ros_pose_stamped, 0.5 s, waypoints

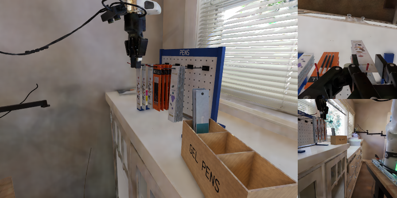R 543 15 232, -1 0 -100, 21 98 0, 33. Camera 163 -463 272, 66 70 -27, 73 -68 0
pose: {position: {x: 0.5429, y: 0.0154, z: 0.2321}, orientation: {x: -0.106, y: -0.994, z: 0.001, w: 0.004}}
gripper: {position: 0.0328}

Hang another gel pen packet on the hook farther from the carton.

pose: {position: {x: 0.5750, y: 0.0088, z: 0.2269}, orientation: {x: -0.107, y: -0.994, z: 0.000, w: 0.004}}
gripper: {position: 0.0193}
